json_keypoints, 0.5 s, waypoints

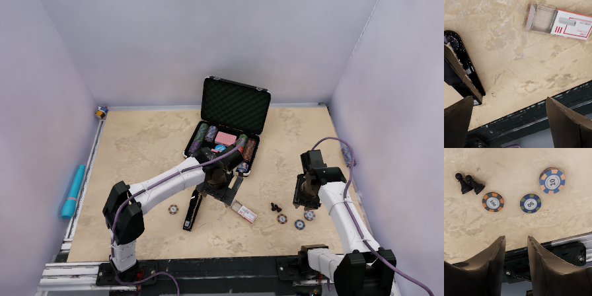R 185 -295 126, 21 -7 -98, -30 -96 1, 24. L 214 -3 138, 14 -15 -98, -49 -87 7, 78. Camera -147 -5 1000, 55 -2 -83, -3 -100 1
{"right": {"points": [160.1, -286.0, 242.7, 191.6, -273.5, 125.4, 178.5, -315.9, 125.8]}, "left": {"points": [197.2, 14.9, 255.7, 190.0, -46.1, 141.5, 237.6, 39.1, 134.9]}}

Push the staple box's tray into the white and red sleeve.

{"right": {"points": [160.3, -286.0, 243.3, 192.3, -273.2, 126.2, 179.0, -316.1, 126.4]}, "left": {"points": [217.8, -42.9, 227.7, 196.2, -108.2, 116.3, 260.0, -25.8, 104.9]}}
